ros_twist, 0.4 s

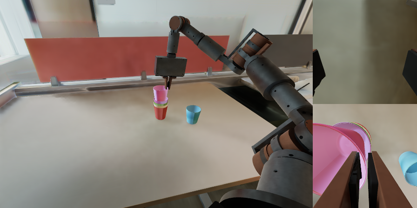R 665 -505 187, 2 9 -100, -42 -90 -9, 6. L 440 501 -473, 40 9 -91, 1 -100 -9, 72. Base. Head -36 29. Camera 129 -41 476, 70 -52 -49, -59 -81 0

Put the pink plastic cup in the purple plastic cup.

right_twist: {linear: {x: 0.000, y: 0.000, z: -0.036}, angular: {x: 0.00, y: 0.00, z: 0.00}}
right_gripper: {position: 0.002}
left_twist: {linear: {x: 0.000, y: 0.000, z: 0.000}, angular: {x: 0.00, y: 0.00, z: 0.00}}
left_gripper: {position: 0.071}
cmd_vel: {linear: {x: 0.000, y: 0.000}, angular: {z: 0.000}}
head: {pan: 0.00, tilt: 0.00}
